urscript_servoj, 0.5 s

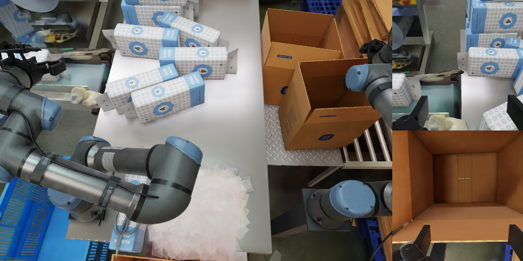R joints -85 -79 -118 -64 88 0, 439 -584 544, 15 -2 -99, 5 -100 3, 88. L joints -14 -30 -128 -90 34 65, 375 527 748, 85 -1 -52, -2 -100 -1, 88. Camera -201 27 1415, 44 2 -90, 3 -100 -1
servoj([-1.4914, -1.3763, -2.0665, -1.1175, 1.5355, 0.0086]) # right
rq_move(0) # right
servoj([-0.2518, -0.5294, -2.2355, -1.5779, 0.5992, 1.1303]) # left
rq_move(0) # left

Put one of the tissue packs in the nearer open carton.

servoj([-1.6003, -1.5757, -2.1190, -1.0168, 1.5707, -0.1060]) # right
